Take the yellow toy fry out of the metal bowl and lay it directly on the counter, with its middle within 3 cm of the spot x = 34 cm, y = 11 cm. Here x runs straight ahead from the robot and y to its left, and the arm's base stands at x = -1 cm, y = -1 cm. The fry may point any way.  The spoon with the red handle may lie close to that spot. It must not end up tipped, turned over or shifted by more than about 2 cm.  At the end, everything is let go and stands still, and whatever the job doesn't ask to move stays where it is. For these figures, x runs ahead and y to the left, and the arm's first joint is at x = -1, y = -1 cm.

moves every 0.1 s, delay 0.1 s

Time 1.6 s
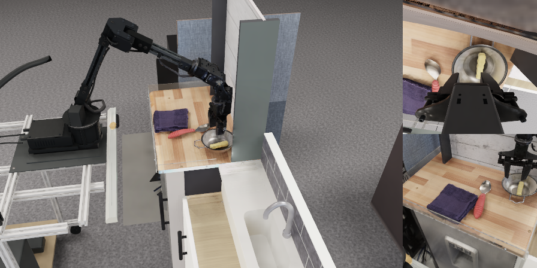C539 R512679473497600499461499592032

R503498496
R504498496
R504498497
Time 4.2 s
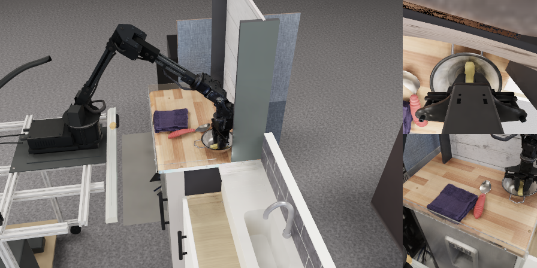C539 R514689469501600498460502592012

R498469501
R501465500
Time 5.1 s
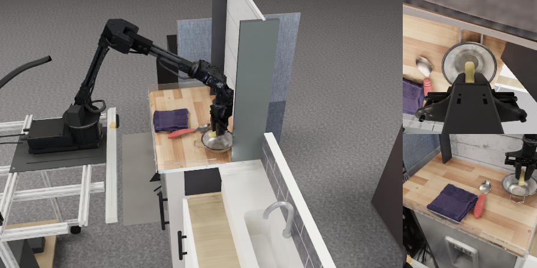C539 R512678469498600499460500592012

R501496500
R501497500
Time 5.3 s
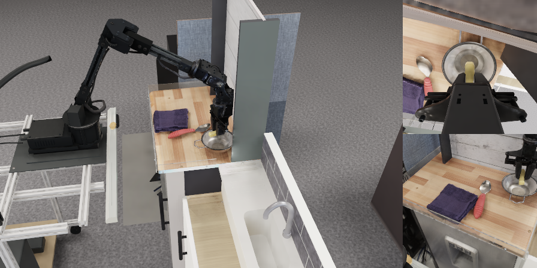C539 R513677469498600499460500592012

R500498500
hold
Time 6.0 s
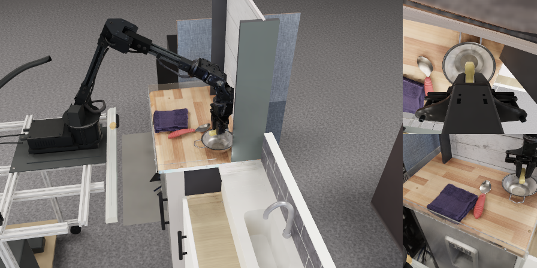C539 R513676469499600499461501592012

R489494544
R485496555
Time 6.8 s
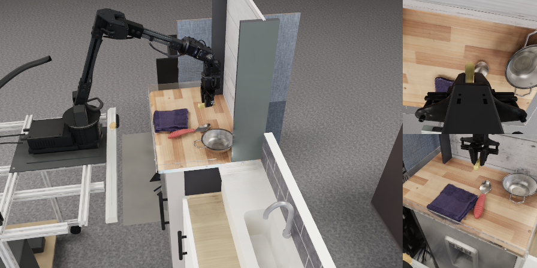C539 R504674500499600499469501595012

R485534546500494501490
R487538532499494502490
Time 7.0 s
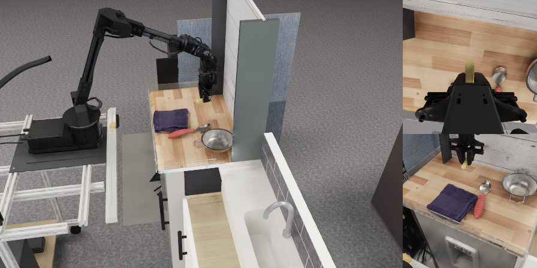C539 R503678509501600499468501595012

R490532520499496502490
R491526514499496501490
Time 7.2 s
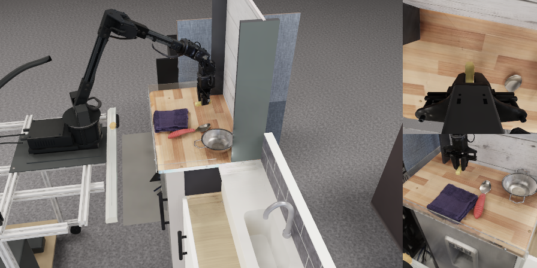C539 R502684513500600499467501594012

R492518511500496501490
R493513509500497501490
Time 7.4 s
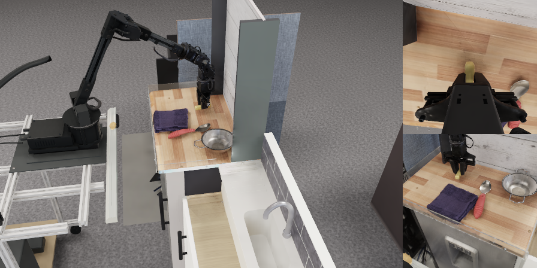C539 R502688514500600499467501594012

R493508509500497500517
R493507510500496500517
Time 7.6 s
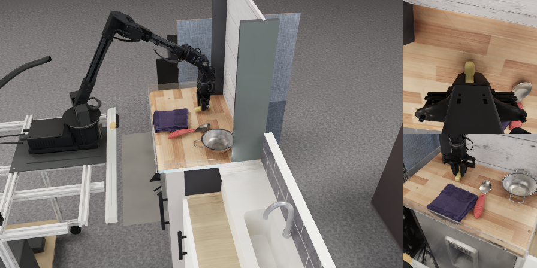C539 R502689514500600499467501594013

R493506510500496500513
R494505510500496500500
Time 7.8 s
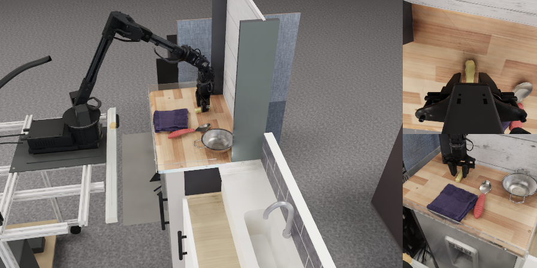C539 R502689514500600499467501594027

R493505510500497501500
R493505510500497501500
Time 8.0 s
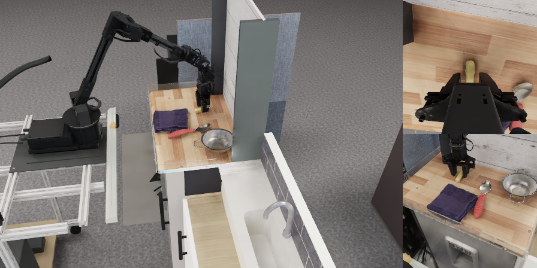C539 R501689514500600499467501594027

R495504507
R497502505
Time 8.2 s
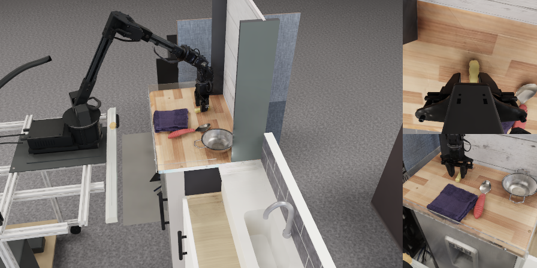C539 R500690515499600499465501594027

R499501502
hold
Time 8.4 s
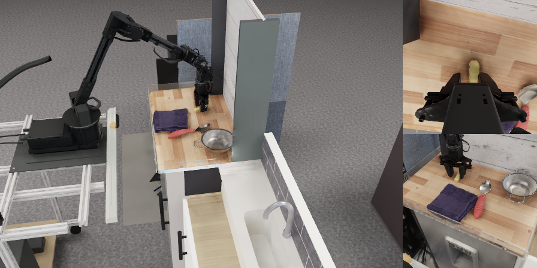C539 R500690516499600499464501593027

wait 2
R500490500
R500480500
R498466500500500500512
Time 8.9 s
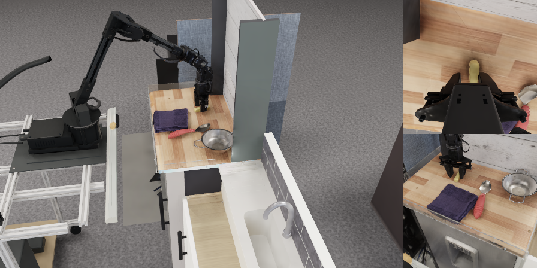C539 R500690516498600498464501593027

R498455500500500499512
R496453501501500498521
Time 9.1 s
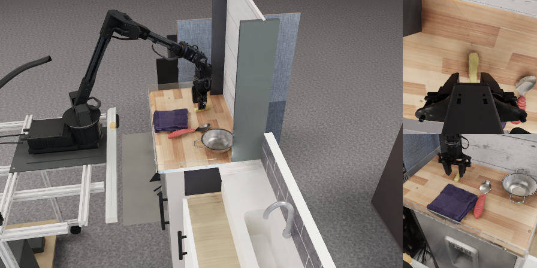C539 R498685515496600497464501593035

R492456501501500498515
R492468500500500498508
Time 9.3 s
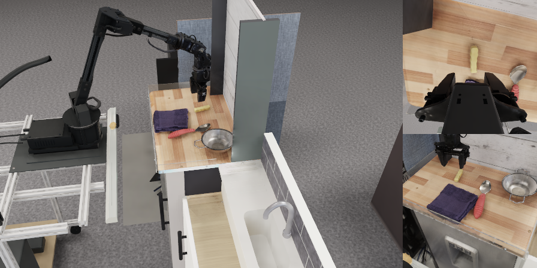C539 R497677515497600498464501593047

R494477500
R496487499
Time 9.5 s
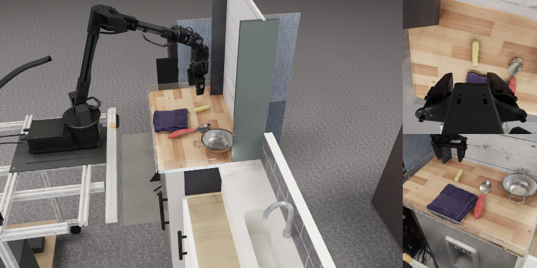C539 R496672516498600499464501593051

R499493499
R500496498
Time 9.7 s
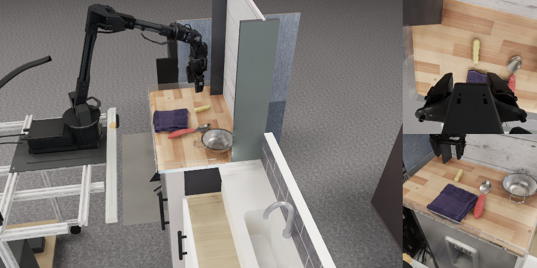C539 R496670516499600499464501593051

R500496498
R500496498
R500496498
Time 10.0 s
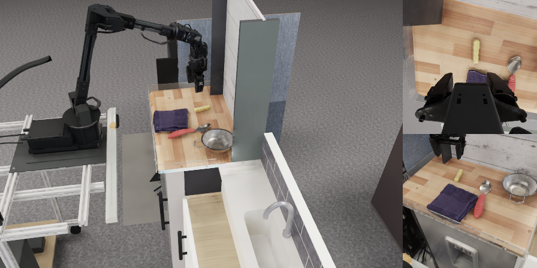C539 R496670516499600499464501593051

R500497499
hold
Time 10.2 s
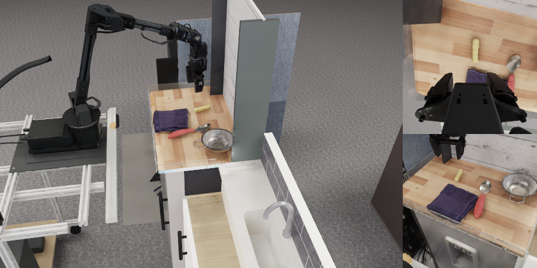C539 R495669516499600498464501593051

hold
hold
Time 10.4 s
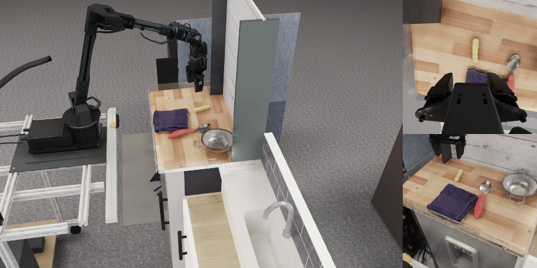C539 R495669516499600498464501593051

hold
hold
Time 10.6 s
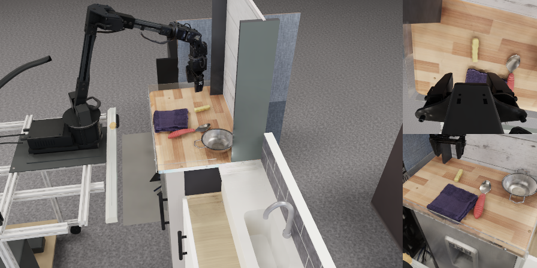C539 R495669516498600498464501593051

hold
hold
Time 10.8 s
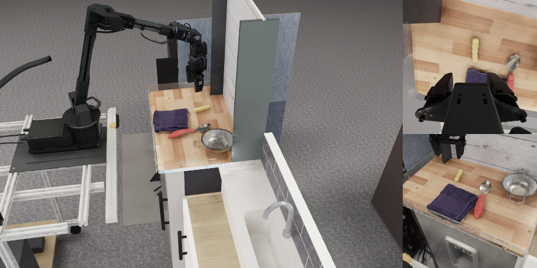C539 R495669516498600498464501593051

hold
hold
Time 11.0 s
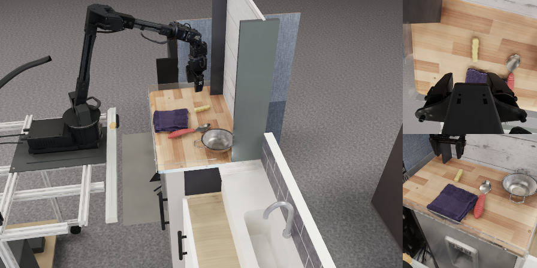C539 R495669516498600498464501593051

hold
hold
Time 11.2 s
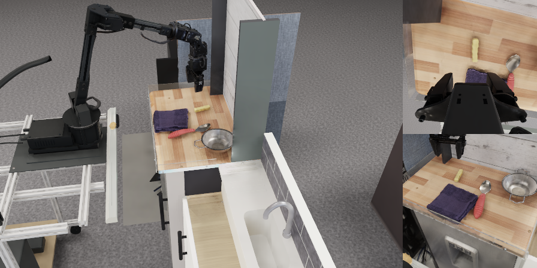C539 R495669516498600498464501593051

hold
hold
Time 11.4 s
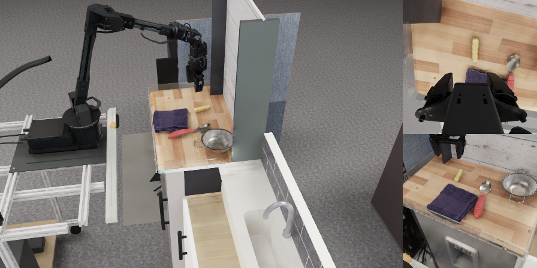C539 R495669516498600498464501593052

hold
hold
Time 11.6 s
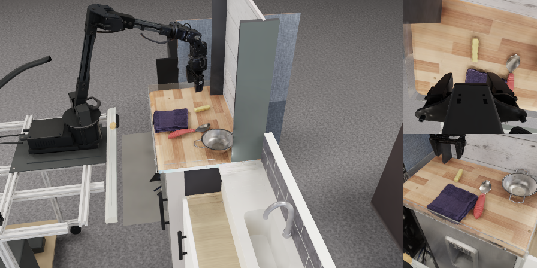C539 R495669516498600498464501593052

done
